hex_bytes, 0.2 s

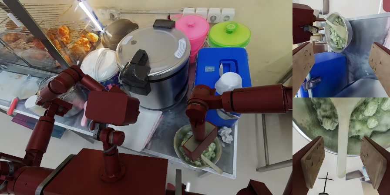R 137 689 139, 18 96 -21, 75 0 66, 37. L -141 570 279, 69 62 -38, -61 78 15, 55. Base. Head -10 66. Camera 841, -12 84 53, 99 15 0

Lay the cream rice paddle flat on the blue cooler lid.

80880988D8187AA83880C800800800800800800409800800800800800
